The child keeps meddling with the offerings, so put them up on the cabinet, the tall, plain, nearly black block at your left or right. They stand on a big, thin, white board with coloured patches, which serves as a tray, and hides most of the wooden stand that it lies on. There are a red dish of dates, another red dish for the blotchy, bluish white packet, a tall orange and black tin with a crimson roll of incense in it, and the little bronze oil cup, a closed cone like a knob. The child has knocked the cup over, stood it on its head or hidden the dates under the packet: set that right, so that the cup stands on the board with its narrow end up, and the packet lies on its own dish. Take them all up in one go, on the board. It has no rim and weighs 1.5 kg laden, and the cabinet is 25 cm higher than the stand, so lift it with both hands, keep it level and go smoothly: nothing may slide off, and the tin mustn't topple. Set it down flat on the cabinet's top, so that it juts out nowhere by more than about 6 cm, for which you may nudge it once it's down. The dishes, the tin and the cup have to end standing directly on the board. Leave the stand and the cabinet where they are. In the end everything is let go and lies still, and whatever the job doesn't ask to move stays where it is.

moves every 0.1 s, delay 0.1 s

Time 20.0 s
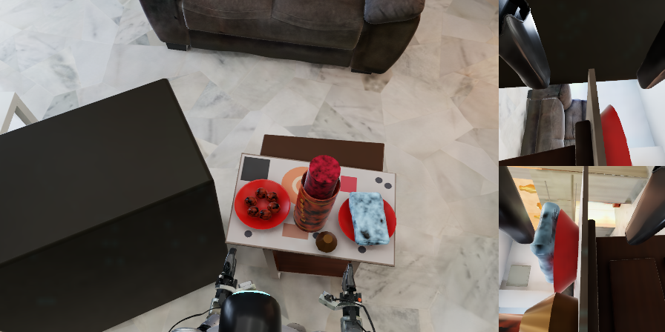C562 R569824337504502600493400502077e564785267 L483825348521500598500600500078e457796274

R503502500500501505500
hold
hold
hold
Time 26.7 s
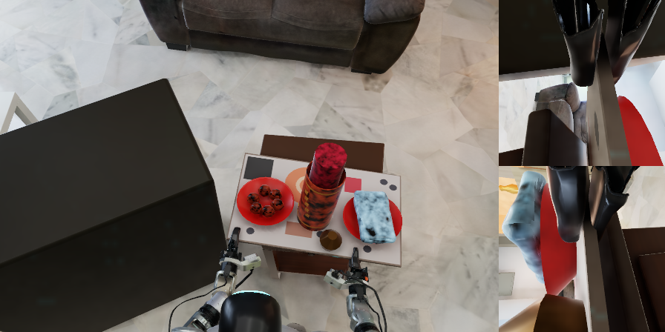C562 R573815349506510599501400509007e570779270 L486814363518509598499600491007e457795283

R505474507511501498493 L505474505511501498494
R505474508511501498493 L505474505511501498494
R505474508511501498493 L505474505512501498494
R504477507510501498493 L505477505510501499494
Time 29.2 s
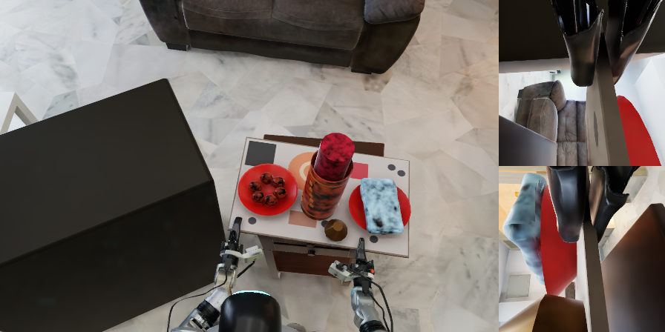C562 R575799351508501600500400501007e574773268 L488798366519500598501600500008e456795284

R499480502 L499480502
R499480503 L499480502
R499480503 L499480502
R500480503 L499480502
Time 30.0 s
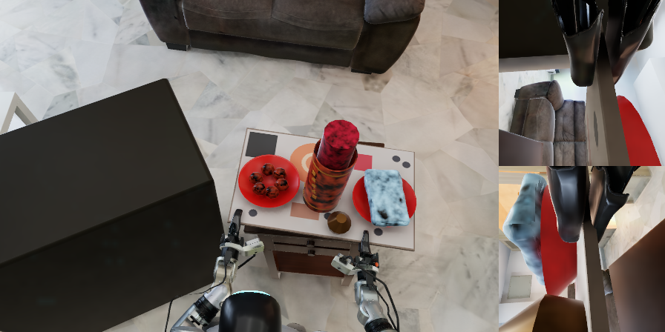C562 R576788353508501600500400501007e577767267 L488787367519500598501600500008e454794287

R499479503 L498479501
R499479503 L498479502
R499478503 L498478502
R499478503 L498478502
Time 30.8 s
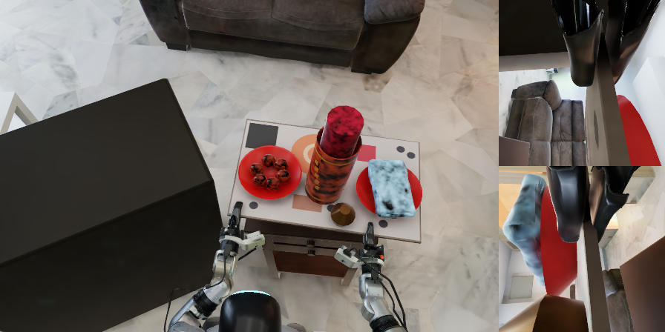C562 R577776354508502600500400501007e579759266 L489775368520501598500600499008e454792292

R498479504 L496478502502497500494
R497478504 L495478501502497499494
R497478504502497500493 L495478501502497499494
R496478504502497500493 L494478501502497499494
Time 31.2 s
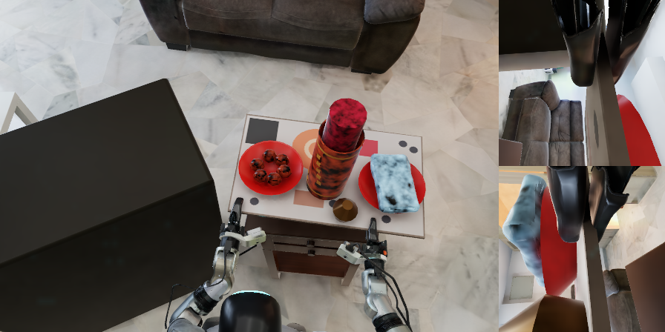C562 R577770355508502600501400502007e579756266 L489769368519501598500600499008e455791295

R496478504502497500493 L494478502502497499494
R494478504502497500493 L492478502501497499494
R492479505502497500493 L490479501501496499494
R491479505501497500493 L488480501501496499494
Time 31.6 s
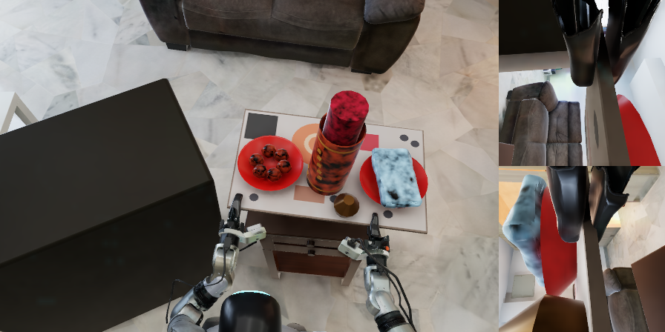C562 R577765356507501600501400501007e580753266 L489763368518500598500600500008e455789298

R490479505501497499493 L487480501501496499494
R490478505502496499493 L487480501502496499494
R491480505502496499493 L487480501502496499494
R488483506502496499493 L484483500502496499494
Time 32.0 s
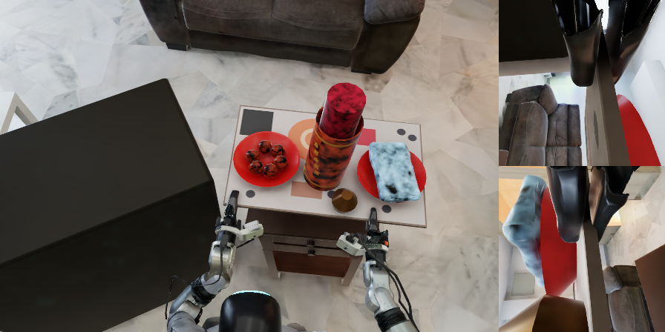C562 R575760357506502600501400502007e580751267 L487758368517501599500600499008e455787301

R485485506502496500493 L481485500502496498494
R483488506502496500493 L480487500502496498494
R483491506501496500493 L480490501500496499494
R483493506500496500493 L480492501499496499494
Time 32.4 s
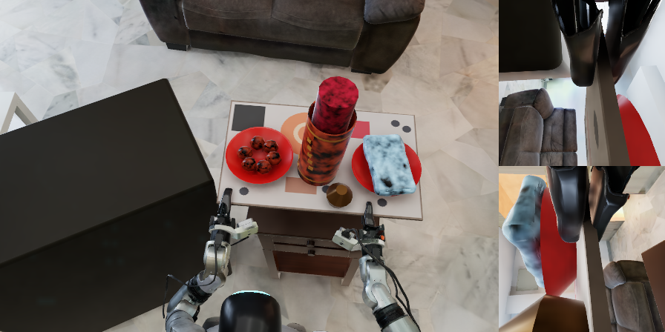C562 R571755359503500600501400500007e580750270 L482754367514499599500600501008e453786302

R483493506500496500493 L481492501499496499494
R483493505501496499493 L480493500500496498494
R481494505501496499493 L479494500500496498494
R480496505501496499493 L478496499500496498494
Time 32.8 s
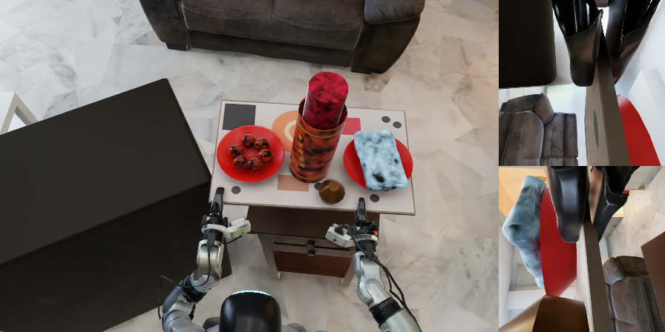C562 R566753361501501600501400501007e580749273 L477752367511499599500600501008e450785302

R480498505500496499493 L477497500500496498494
R480498505500496499493 L478498500500496498494
R480498505500495499493 L478497500500496498493
R479497505501495499493 L478496499501496498493
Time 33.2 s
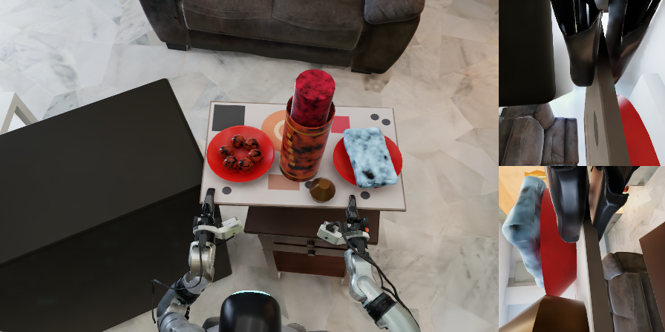C562 R560753363499502600501400502007e579750277 L471752366508500600500600500008e446785300

R479496505502495499493 L477496498501496498493
R478496505502495499493 L477497498501496498493
R478495504503495499493 L477497498500496498493
R478495504503495498493 L477497498500496498493
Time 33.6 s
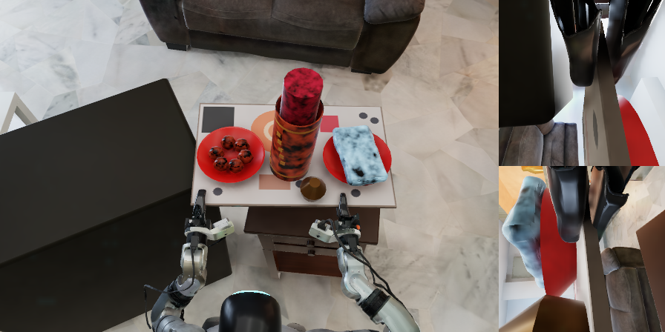C562 R554754364496503600502400503007e579753281 L466751365506500600499600500009e443785297

R478494504503495498493 L477497498501496498493
R478493504503495498493 L477497498501496498493
R478493504503495498493 L477497498501496498493
R477493504504495498493 L477497497501496498493
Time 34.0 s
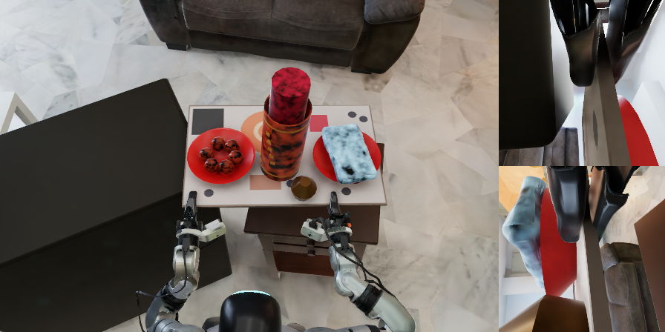C562 R549754366493504600502400504007e578755285 L460752364503500600499600500009e440784294

R476493503504495498493 L476497497501496498492
R476493503504495498493 L476496496501496498492
R477492503504495498493 L477496497501496498492
R477492503504495498493 L477496496501496498492
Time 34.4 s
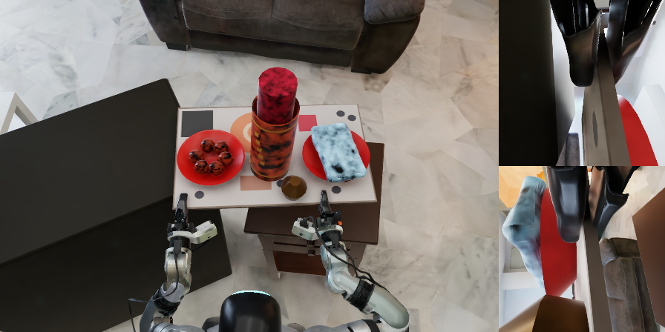C562 R542755367490504599502400505007e576757290 L454752363501500600499600500009e437784291

R477492503504495498493 L477496496502496498492
R477492503505495498493 L477496495502495498492
R477491502505495498493 L477495495502495498492
R476491502505494499493 L476494495502495498492
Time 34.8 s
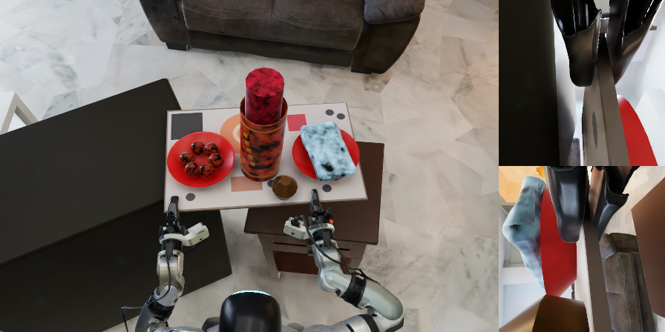C562 R537755368487505599502400505007e573759294 L448753361498501600500600499009e434784287

R476491502505494499493 L476495496502496498492
R476491502505494498493 L476495495502496498492
R475491502504494498493 L475496495501495498492
R474490502505495498493 L475496495501495499492
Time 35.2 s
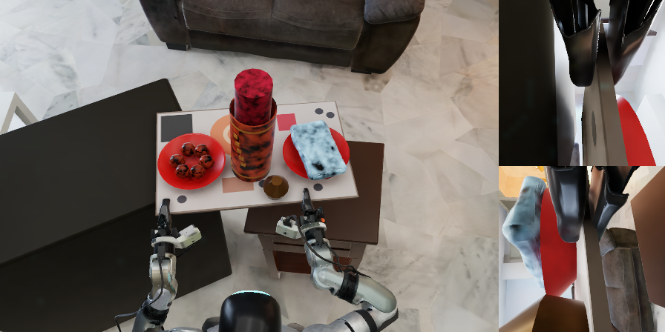C562 R531756369484504599502400505007e571760298 L443753359495500600500600500009e433783283

R474491502505495498493 L475496495501495499492
R475491501505495498493 L475496495502495499492e498500491
R476491501505494498493 L475496495502495499492e498500492
R475490501505494499493 L475496494501495499492
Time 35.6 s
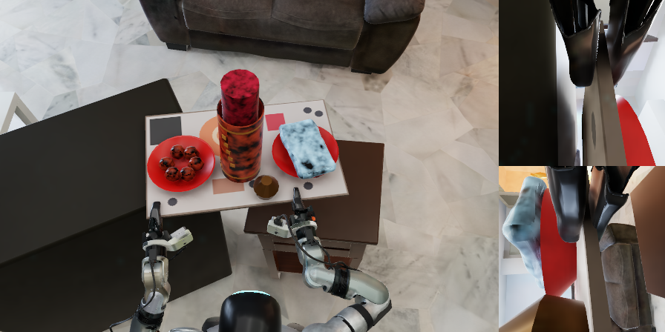C562 R525756370482504598501400505007e567760303 L437753357492500600501600500009e431783280

R474490501505494499493 L474495494501495499492
R474490500505494499493 L474495494501495499492
R474490500505494498493 L475495494502495499492
R474490500505494498493 L474496494502495499492
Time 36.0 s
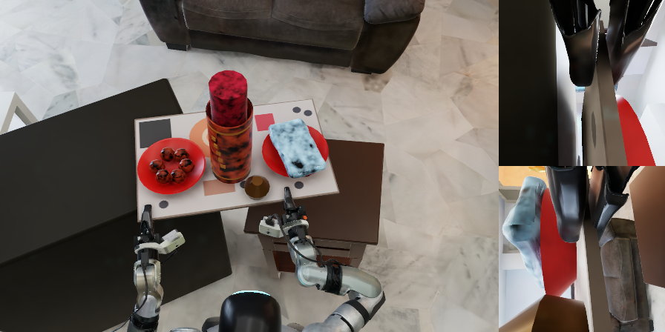C562 R519756370479505598502400505007e564761306 L432753355489500599500600500009e431783276

R474490500505494498493 L474496494502495499492
R474490499505495499493 L475495493502495499492
R474490499505495499493 L474495493501495499492
R473489499505494499493 L474494493502495499492
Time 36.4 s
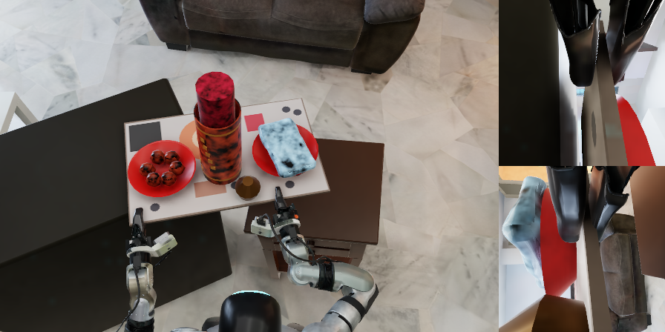C562 R513757371476505597501400505007e560761309 L426754353487500599500600500009e430783273

R474489499506494499493 L474494493502495499492
R474489499506494499493 L474494492502495499492
R473489498506494499493 L474494492502495499492
R473488498506494499493 L474494492502495499492
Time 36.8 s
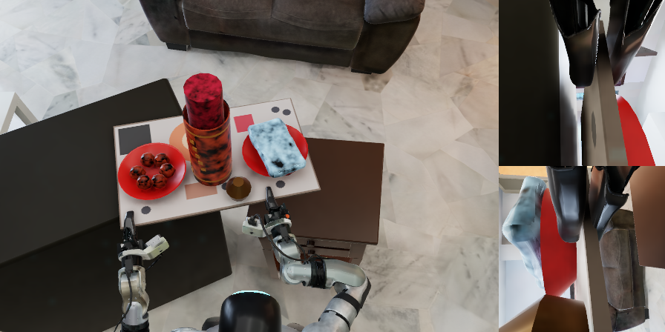C562 R507757371474505596501400506007e556762312 L421754351484500599500600500009e430782270

R474487498506494499493 L474494492502495499492
R473488498506494499493 L474494492501495499492
R473488497506495499493 L474494492501495499492
R473487497506495499493 L473494491502495498492
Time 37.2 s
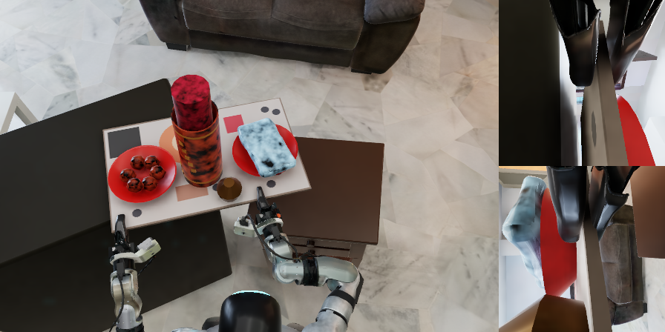C562 R501758371471505596501400506007e551762314 L415754349482500598500600500009e429781268

R474487497506494499493 L474494491502495499492
R474487497506494499493 L475493491502495499492
R474487497506494499493 L475493491502495499492
R473486497506494499493 L473493490502495498492
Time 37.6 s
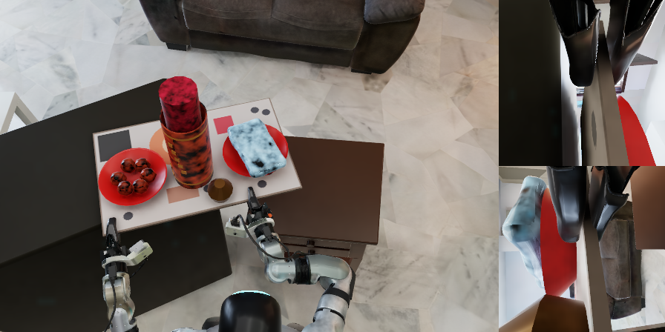C562 R496758371469505595501400506007e547762316 L410755347479500598500600500010e429780266

R473486496506495499493 L473493490502495499492
R472486496506495499493e482503504 L473492490502495499492
R473487496506495499493e483503503 L474493490502495498492
R474486496507494500493 L475492490502495498492
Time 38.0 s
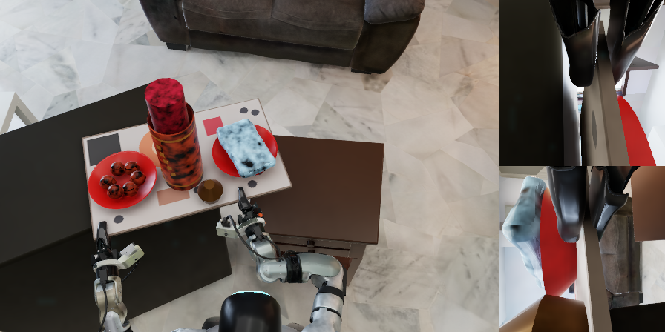C562 R489758371467506594500400507007e542762317 L404755345476501597500600499010e428779264

R474485496507494500494 L475491490502495499492
R473485495507494500493 L474491489502495499492
R473485495507495500493 L474491489502495498492
R473485494507495500493 L474492489502495498492
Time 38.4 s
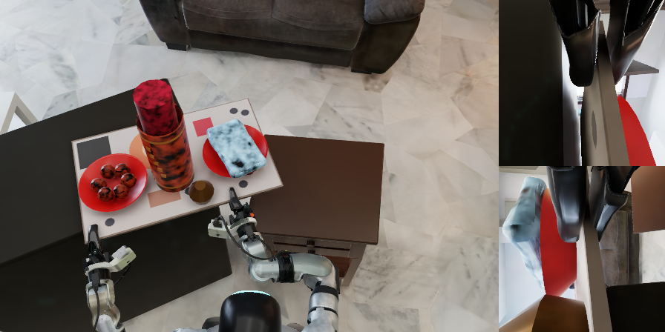C562 R483758371464506593501400507007e537763318 L399755343474500597499600499010e428778263

R473485494507495499493 L474492489503495498492
R473485494507494499493 L474492488503495498492
R473485494507494500493 L474491488502495498492
R473485493507494500493 L474490488502495499492
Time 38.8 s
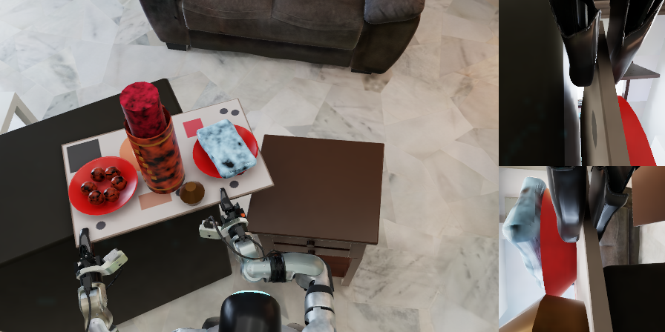C562 R478758370463506593500400506007e532763318 L394755341472500596500600500010e427777263

R472485493507494500493 L473491488502495498492
R472485493507494500493 L473491488502495498492
R472485493507494500493 L473491487502495498492
R472485493506494500493 L474491487503495498492
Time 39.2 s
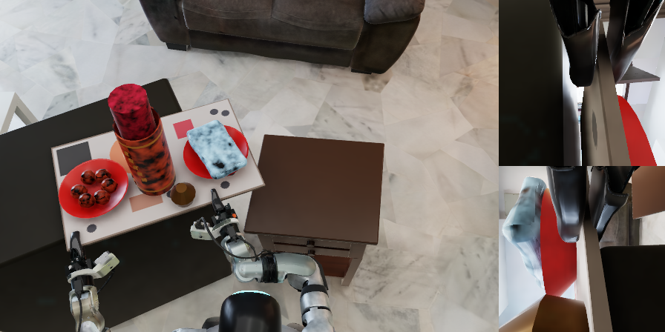C562 R472758370461506592500400506007e528763318 L389755339470500595499600499009e426775262

R472485492506494500493 L474492487503495498492
R473486492506495500493 L474491487503495498492
R473486492506495500493 L474491487502495498492
R473487492507495500493 L474491486502495498492
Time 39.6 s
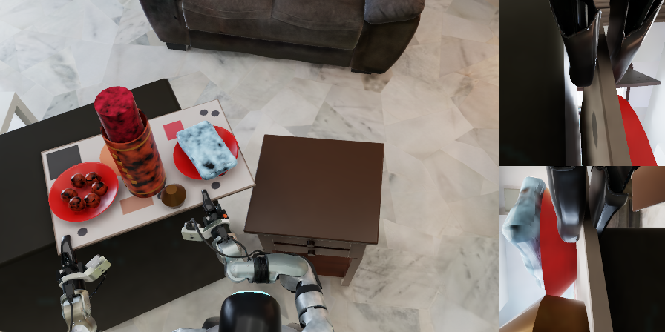C562 R466758369459506591500400506007e523762317 L383756336468500595499600500009e425773262

R473487492507494500493 L474491487503495498492
R473488492506494500493 L475492487503495498492
R473489492506494500493 L475493487503495498492
R473491491506495500493 L475494486502495498492
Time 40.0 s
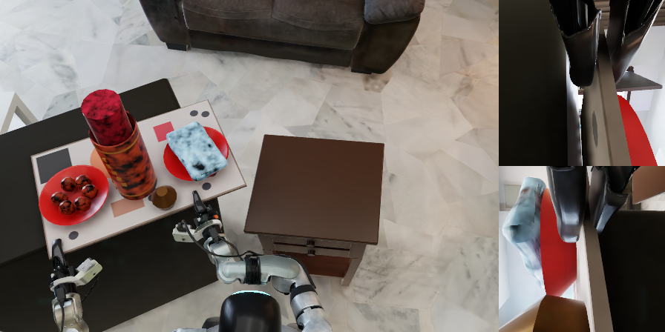C562 R460758369457505590500400506007e518762315 L378756334467500594500600500009e423771262

R474491491506495500493 L475494486502495499492
R476492492506495500493 L477494487502495499492
R477492491506494500493 L479494488502496499492
R479492492505495500493 L480494488502496499492
